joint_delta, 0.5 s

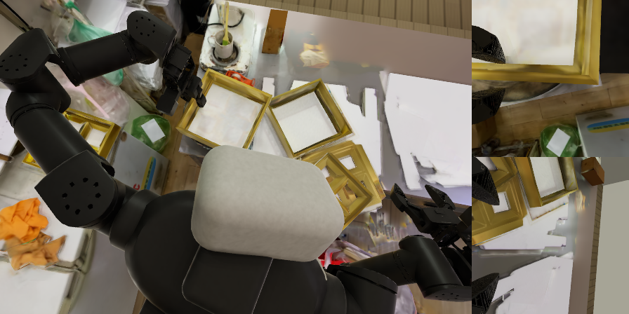R joints 4 -8 -47 -130 32 47 92, 373 -458 208, 76 27 -59, 36 -93 4, 92. L joints -85 70 -95 -101 -28 -54 -65, 375 314 133, 1 0 -100, 0 100 0, 35. Camera 91 21 911, 19 8 -98, 40 -92 0

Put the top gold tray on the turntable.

L457515507483587480425502
